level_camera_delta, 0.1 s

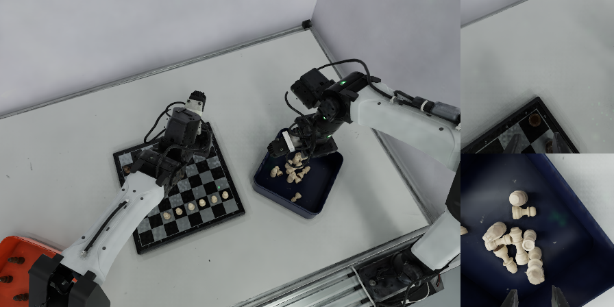R 185 687 298, -13 99 -3, -31 -1 95, 29. L -81 683 357, 19 67 72, 97 0 -25, 26. Camera 771, 0 92 39, 100 0 0

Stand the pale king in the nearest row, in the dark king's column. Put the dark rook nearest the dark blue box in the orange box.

R497519499499500499501 L502519508500499500501
